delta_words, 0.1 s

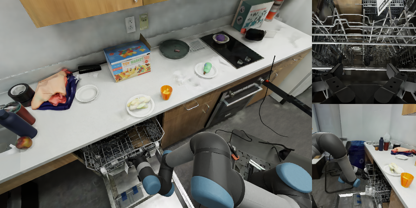R -128 946 341, -39 53 75, -89 0 -46, 85. Camera 810, 0 80 60, 100 0 0

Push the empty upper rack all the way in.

R left 29 down 2 away 61 tipaway 3 tipleft 2 close 1
